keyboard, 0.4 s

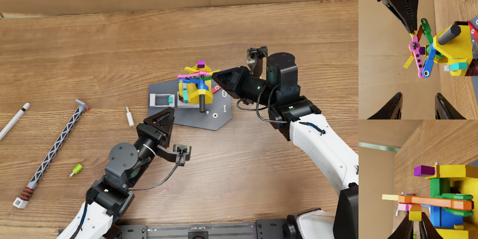R 71 700 355, -77 40 50, 46 89 0, 8. L -49 691 248, 52 17 84, -4 98 -17, 32. Camera 900, -3 94 33, 100 4 0

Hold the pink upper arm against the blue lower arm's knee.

R> d1 w1 x8 L> x1
